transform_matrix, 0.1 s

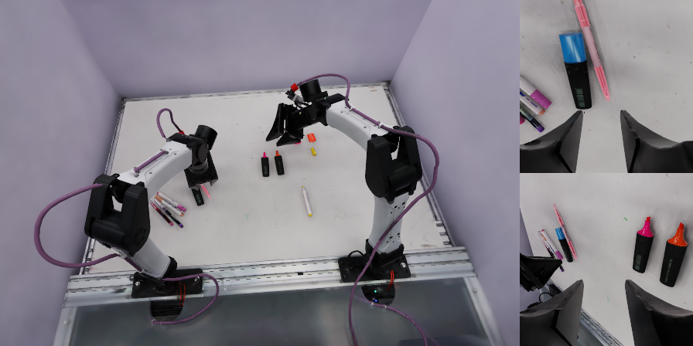R 404 -44 137, 24 68 -69, 5 -72 -69, 45. L 291 198 75, 26 14 -95, 28 -96 -6, 39. Camera -137 27 889, 48 -2 -87, -7 -100 -2
right matrix: 0.971 0.046 0.236 0.404 -0.132 -0.719 0.682 -0.044 0.202 -0.693 -0.692 0.137; gripper: 0.045
left matrix: 0.924 0.279 0.263 0.291 0.250 -0.958 0.140 0.198 0.291 -0.063 -0.955 0.075; gripper: 0.039

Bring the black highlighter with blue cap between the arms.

right matrix: 0.965 0.075 0.252 0.400 -0.137 -0.674 0.726 -0.035 0.224 -0.735 -0.640 0.164; gripper: 0.046
left matrix: 0.905 0.293 0.310 0.289 0.273 -0.956 0.108 0.213 0.328 -0.014 -0.945 0.082; gripper: 0.038
